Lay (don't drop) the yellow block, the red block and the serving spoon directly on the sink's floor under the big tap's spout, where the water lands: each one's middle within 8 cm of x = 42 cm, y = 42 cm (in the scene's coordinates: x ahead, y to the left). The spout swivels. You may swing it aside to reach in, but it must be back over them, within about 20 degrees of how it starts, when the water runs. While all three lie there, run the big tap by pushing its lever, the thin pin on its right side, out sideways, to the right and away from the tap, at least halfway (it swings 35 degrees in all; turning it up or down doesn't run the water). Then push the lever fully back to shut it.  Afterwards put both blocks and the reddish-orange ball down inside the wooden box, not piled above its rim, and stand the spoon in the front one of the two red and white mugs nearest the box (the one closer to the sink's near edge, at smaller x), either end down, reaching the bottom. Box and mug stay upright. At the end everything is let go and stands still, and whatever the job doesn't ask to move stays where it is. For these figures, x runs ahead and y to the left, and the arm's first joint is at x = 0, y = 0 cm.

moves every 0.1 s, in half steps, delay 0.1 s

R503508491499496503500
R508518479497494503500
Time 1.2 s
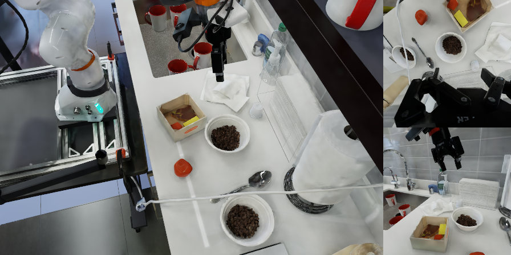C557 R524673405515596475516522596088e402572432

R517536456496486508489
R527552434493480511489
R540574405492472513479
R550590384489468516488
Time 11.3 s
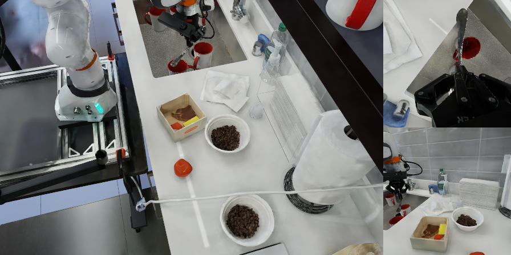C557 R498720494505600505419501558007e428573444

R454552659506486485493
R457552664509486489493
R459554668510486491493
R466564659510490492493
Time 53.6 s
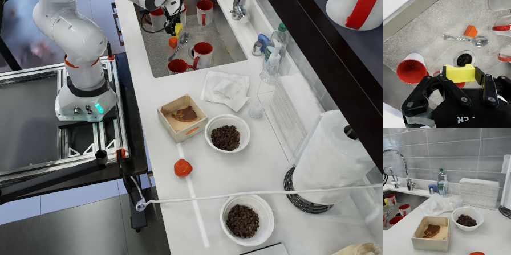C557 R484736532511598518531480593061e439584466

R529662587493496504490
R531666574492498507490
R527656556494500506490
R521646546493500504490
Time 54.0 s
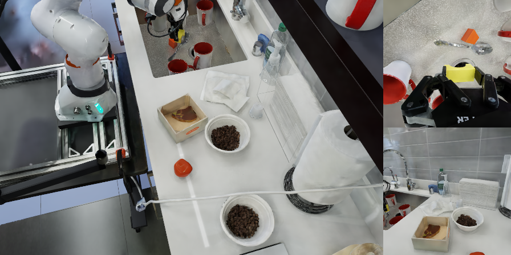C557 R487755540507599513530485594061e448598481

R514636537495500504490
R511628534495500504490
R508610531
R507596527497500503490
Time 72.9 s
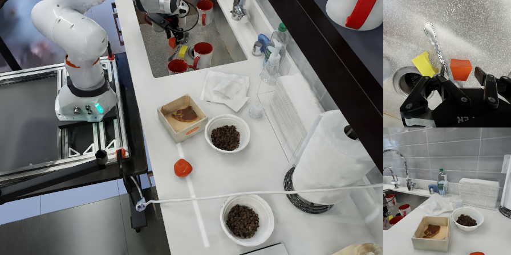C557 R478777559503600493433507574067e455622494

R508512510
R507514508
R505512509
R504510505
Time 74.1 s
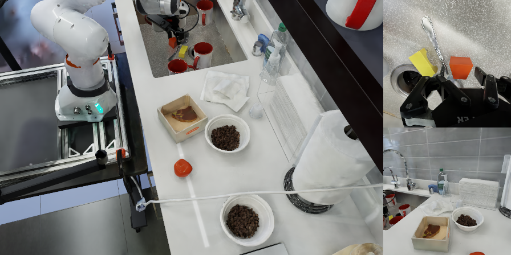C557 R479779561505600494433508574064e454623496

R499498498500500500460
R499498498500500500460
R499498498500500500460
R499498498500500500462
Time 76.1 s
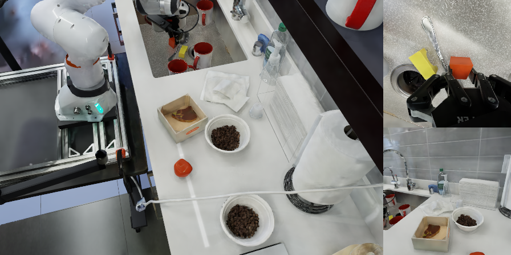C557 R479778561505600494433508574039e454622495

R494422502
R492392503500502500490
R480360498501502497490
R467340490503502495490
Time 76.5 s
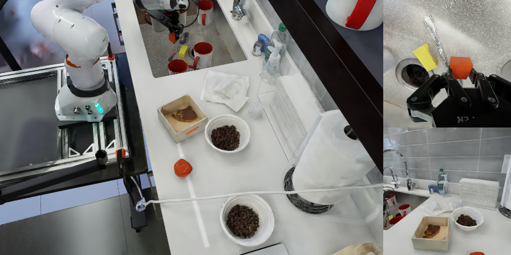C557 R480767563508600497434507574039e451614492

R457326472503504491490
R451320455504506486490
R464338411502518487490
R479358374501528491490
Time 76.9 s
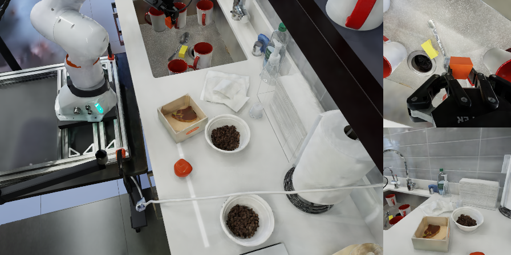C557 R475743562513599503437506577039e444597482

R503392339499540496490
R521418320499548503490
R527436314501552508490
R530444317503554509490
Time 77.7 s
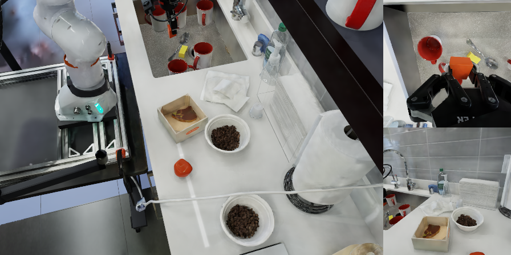C557 R484724512509600497484504599039e429575450

R526446331507550508490
R526448329505550509490
R524450330504550507490
R522450332506552506490
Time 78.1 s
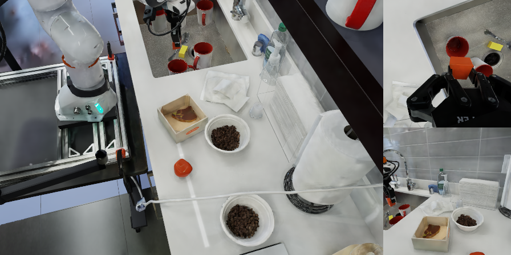C557 R489718486506600498512501599039e420572436

R522452332506552504490
R521454333506554504490
R522456331505554503490
R522458331505554503490
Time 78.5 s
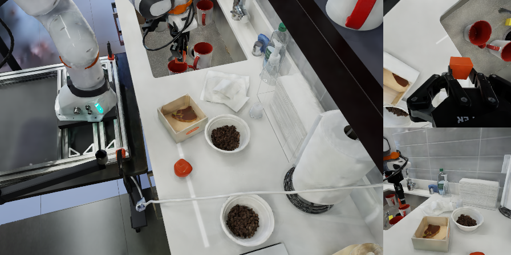C557 R494713460504600499541499591039e409571426

R523458328504554501490
R525460327504556501490
R526462325504556501490
R526464325503556501490
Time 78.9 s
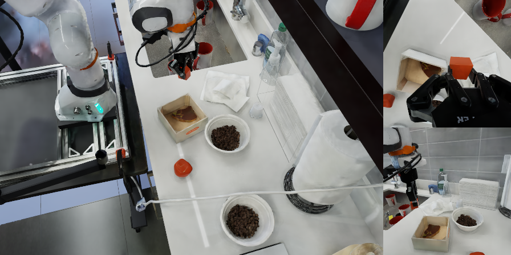C557 R497708434506600502567495574039e401572423

R527478333501550504490
R530494343501544504490
R526524375500528506490
R525552403498514507490
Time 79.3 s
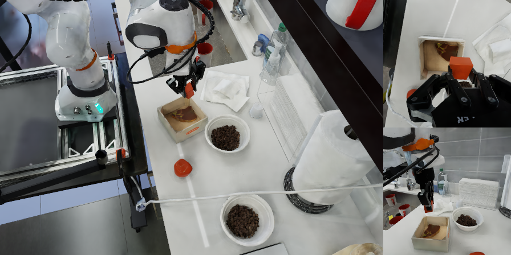C557 R499706413508600503583492555039e400573422

R524556433496504508490
R523552450496500506490
R524532465
R523518475
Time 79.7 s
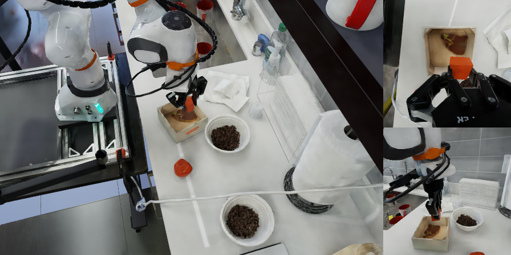C557 R500714406506600502585494552039e408572422

R523506480
R522502484
R522500484
R520500485
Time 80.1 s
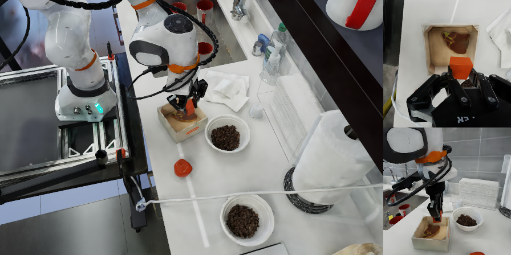C557 R500714405506600501585494552039e412572422

R516502486
R511504490
R504504494
hold
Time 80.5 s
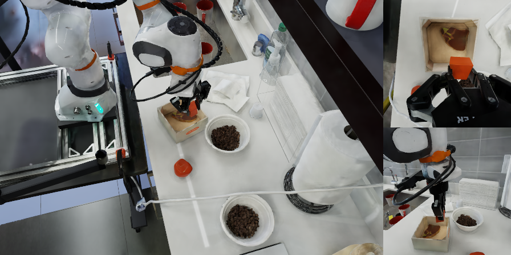C557 R503715403505600501585495553039e414571423

hold
R499496504
R499496504
R499496504
R499496504
R499496504
R499496504
R499496504
R499496504
R499496504
R497498503
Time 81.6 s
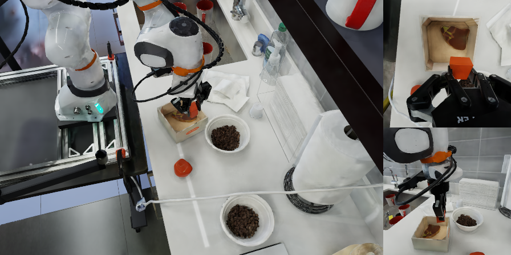C557 R503715403505600501584495553039e415571423

R497498503
R496500501
R494500502
R494502502
R494502502
R496500501
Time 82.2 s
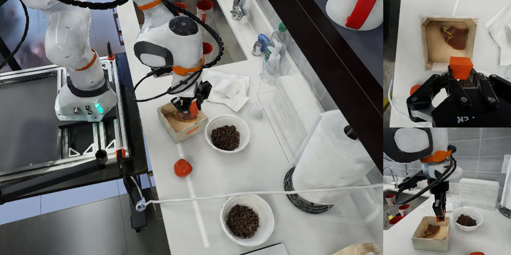C557 R503714404505600501584495553038e415571423

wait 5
R499518498499500503490
R499534496495500504490
R503550495494500502490
R510564492494500502490
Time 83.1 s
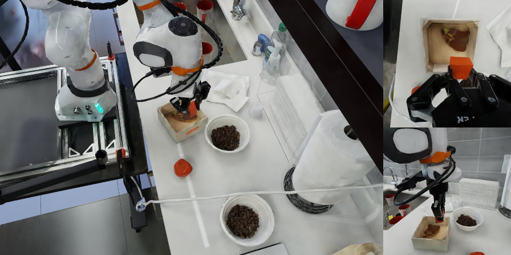C557 R501716404504600501585496553038e417572423

R514572491
R517576488
R516574486494496500490
R515570482494496500490
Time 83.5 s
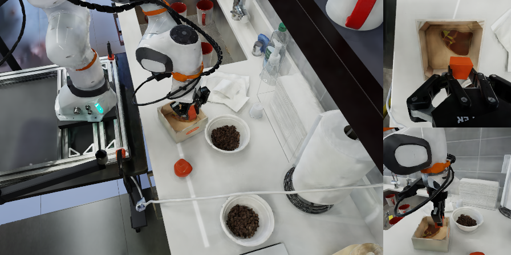C557 R501724405503600502586496551038e426572424

R516560480493494498490
R516548480493494498490
R519534481493494498490
R517524482493494498490
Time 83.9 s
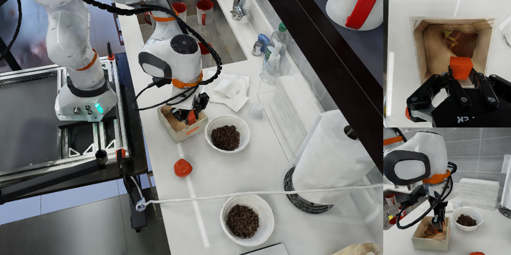C557 R501730405503600502586497551038e434574426

R518516484493494498490
R517514482493494498490
R516512484493494498490
R516512484493494498490
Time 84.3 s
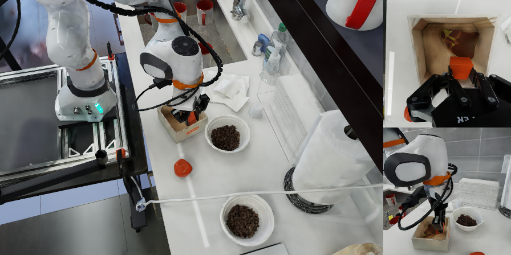C557 R502731404503600501586497552038e436575427

R512512485495496497490
R507510489
R504506494
hold
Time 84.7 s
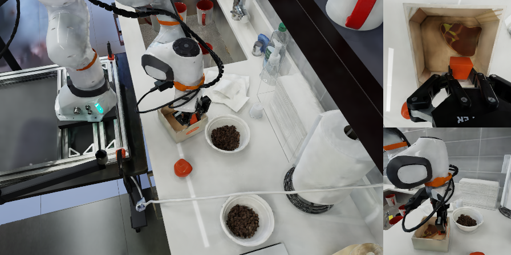C557 R503733403504600499584497554038e439575427

hold
R501496502
R499496503
R499496503
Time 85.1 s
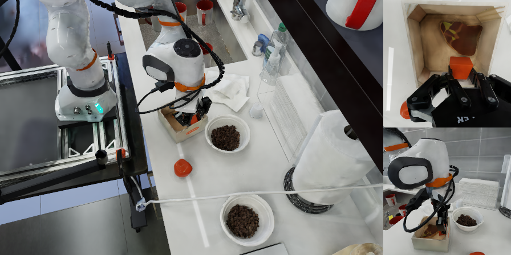C557 R504733402504600499584497553038e440576427

R499496503
R499496503
R499496503
R499496503
R499496503
R499496503500500500514
R499496503500500500510
R499498503500500500510
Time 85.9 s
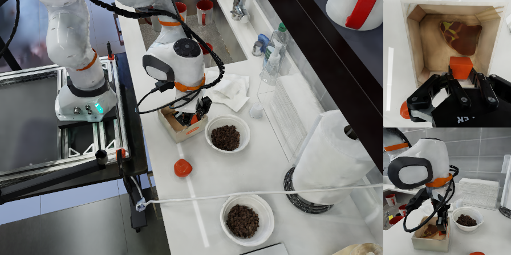C557 R504733403504600499585497553044e440576427

R496498501
R496500501
R494500502
R494500502
R496500501
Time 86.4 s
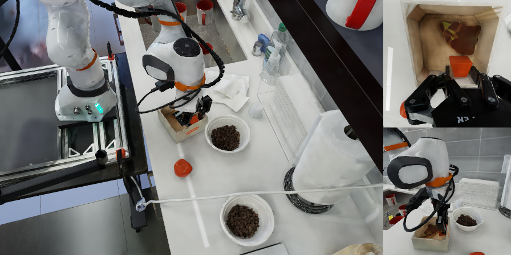C557 R504732403504600499584497554048e439575427

hold
hold
hold
hold
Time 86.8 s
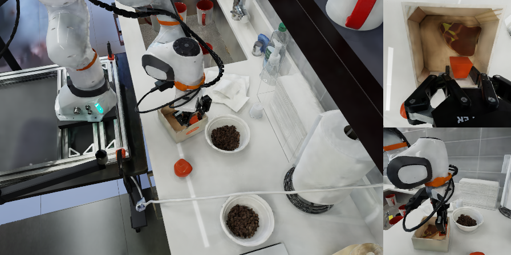C557 R504732403504600499584497554048e439575427

hold
hold
hold
R498480501
R496460501
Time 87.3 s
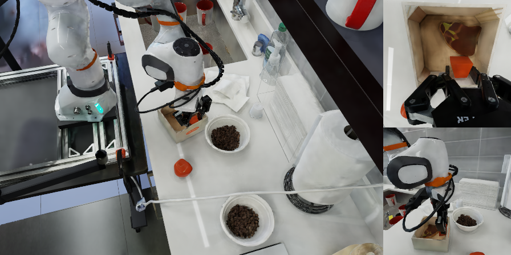C557 R504732403504600498584497554048e437575426

R493428504
R490400508
R489388485505482503505
R486384456505464503505
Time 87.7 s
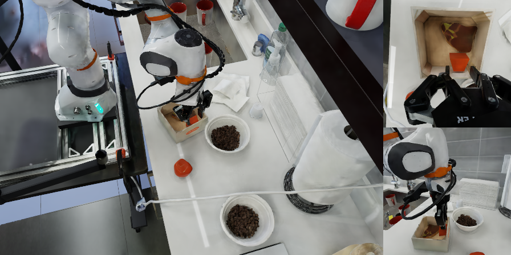C557 R503722403503600498583499556049e426573424

R482412420503440503512
R482440394501424504508
R481466384499412504514
R483482379497408505507
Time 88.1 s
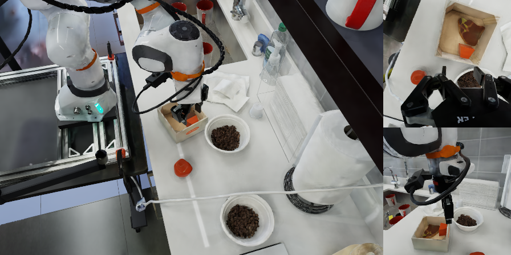C557 R500711391503600500561498579063e412572419

R485490379497406505514
R486494376496406508507
R489514377496412508513
R489534379496420508508
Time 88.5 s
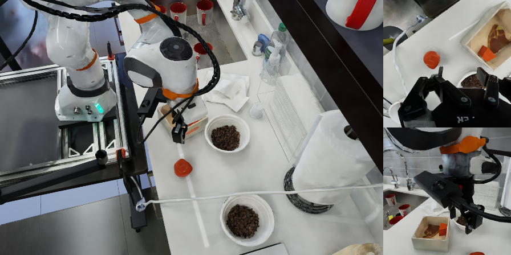C557 R496709374503600501520499598077e412572417

R493560401496444506506
R498576418493466504500
R504570435491480505500
R507560445489488506500
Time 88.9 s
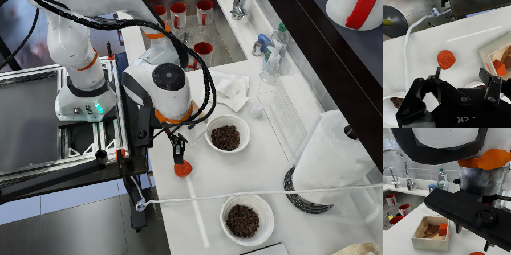C557 R493717365502600505499495600082e423573417

R510538454489492506500
R515522463491494503500
R516512472492494501500
R518506477493496498500
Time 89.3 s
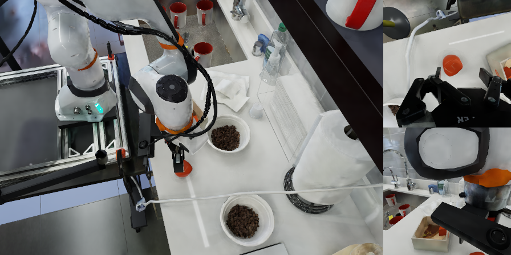C557 R492721362499600503497497600082e433574419

R518504477493496498500
R516504480493496498500
R513506483494496500500
R506506487
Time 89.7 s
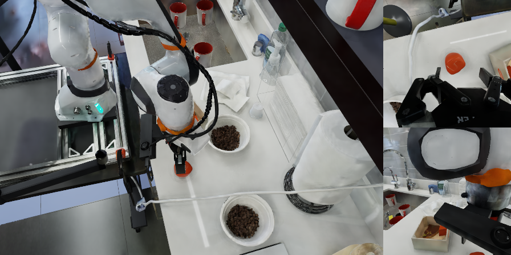C557 R494721361501600501496499600082e435575420

R501504491
R500502494
hold
hold
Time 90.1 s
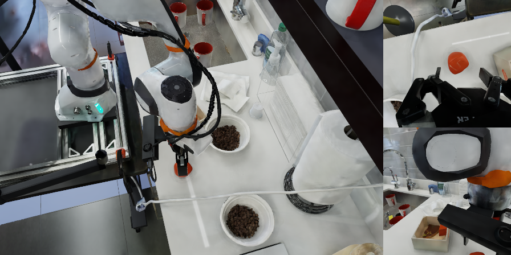C557 R494722359499600499495501600082e437575420

hold
hold
R499496503
R499496504
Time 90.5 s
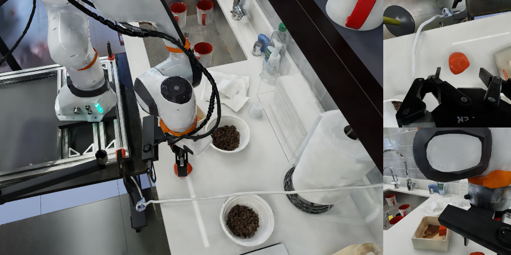C557 R494722359499600499495501600082e438576420

R501496504
R501496504
R501496504
R500512506502478499500
R500528506502458499500
R499544504502446499500
R494560500498442501500
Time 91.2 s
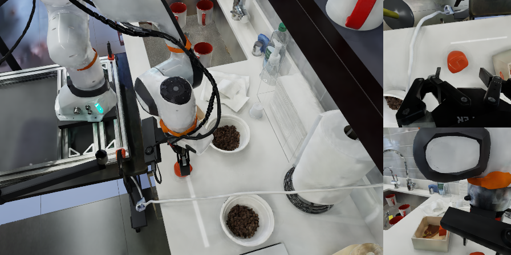C557 R495723361502600501479499598082e439576420

R490570495497458503500
R489572493496476506500
R491562492496488506500
R494550489496494506500
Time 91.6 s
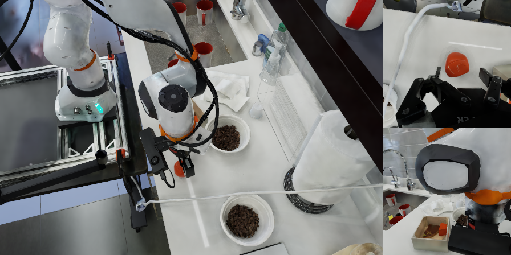C557 R494731362502600501463500593082e446579420

R498534488497498505500
R500522487
R500514487
R501512489
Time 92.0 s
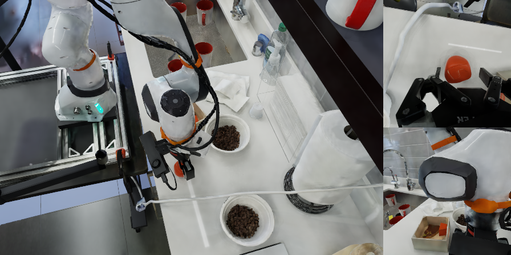C557 R494734361501600501462500592082e450581419

R499510492
R500510494
R499508496
R499506498
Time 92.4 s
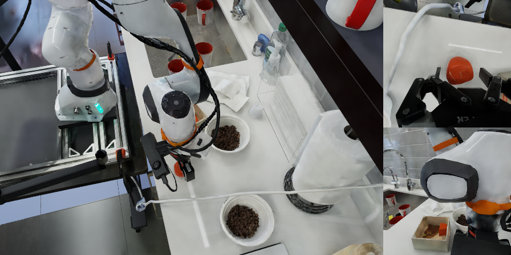C557 R494735360500600500462500592082e451581419

hold
hold
hold
hold
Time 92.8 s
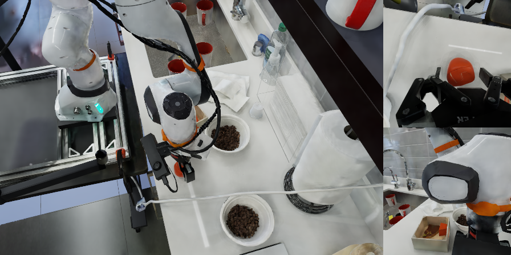C557 R494736360500600500462500592082e452582419

hold
R500498500499500498460
R500498500499500498460
R501498502500500500460
R499498503500500500460
